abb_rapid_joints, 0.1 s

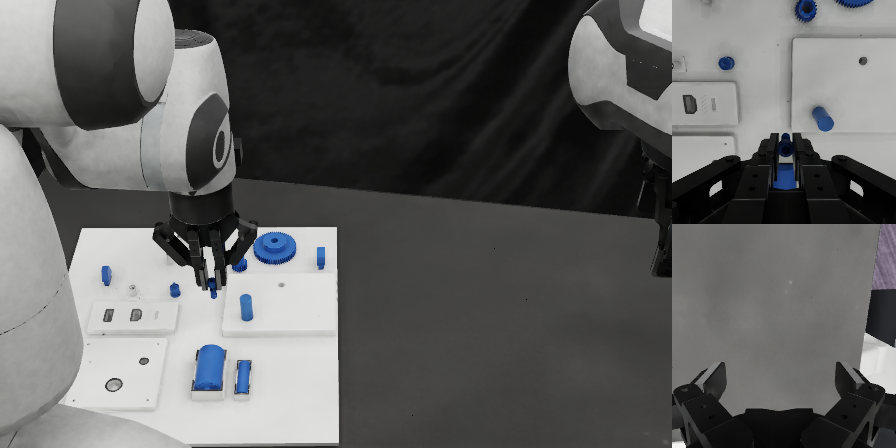R joints 0 -41 0 -152 -1 112 46, 335 -253 315, 2 -2 -100, -100 1 -2, 85. L joints -9 3 7 -145 -3 145 -51, 445 233 104, -6 -2 -100, 12 -99 1, 11. Camera -340 -7 908, 74 8 -67, 10 -99 0
T_ROB_R: MoveAbsJ [-0.3,-41.1,0.2,-152.3,-0.8,112.4,45.5], vmax, fine, tool0;
T_ROB_R: g_MoveTo 85.0;
T_ROB_L: MoveAbsJ [-9.2,3.3,7.0,-144.9,-2.9,144.7,-51.4], vmax, fine, tool0;
T_ROB_L: g_MoveTo 11.5;

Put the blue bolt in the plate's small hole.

T_ROB_L: MoveAbsJ [-6.7,-3.3,9.5,-152.6,0.3,146.9,-48.4], vmax, fine, tool0;
T_ROB_L: g_MoveTo 0.0;
